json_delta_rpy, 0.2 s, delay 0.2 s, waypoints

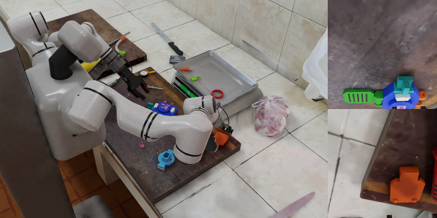R 459 -238 94, 56 22 -80, -38 93 -1, 58. L 319 71 116, 39 -59 -71, 84 55 1, 38. Camera -221 -833 1010, 42 60 -68, 82 -58 0

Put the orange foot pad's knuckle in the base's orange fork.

{"right": {"position": {"x": -0.3, "y": -3.9, "z": -8.4}, "rotation": {"roll": 0.0, "pitch": -0.1, "yaw": -0.3}, "grip": 0.95}, "left": {"position": {"x": -0.6, "y": -0.6, "z": -0.5}, "rotation": {"roll": -0.1, "pitch": 0.1, "yaw": -0.2}, "grip": 0.60}}
